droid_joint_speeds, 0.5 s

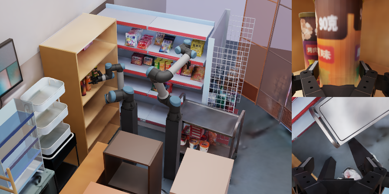R joints -203 -114 96 -72 -89 17, 330 -252 35, 1 1 -100, -65 -76 -1, 85. L joints -142 39 -125 87 -10 180, 13 750 -203, -74 67 0, 67 74 0, 64. Camera -2856 -1071 2003, 75 30 -59, 37 -93 0

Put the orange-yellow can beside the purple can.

[0.00, 0.00, 0.00, 0.00, 0.00, 0.00, 0.00, 0.02, 0.03, 0.00, -0.04, 0.02, 0.00, 0.34]
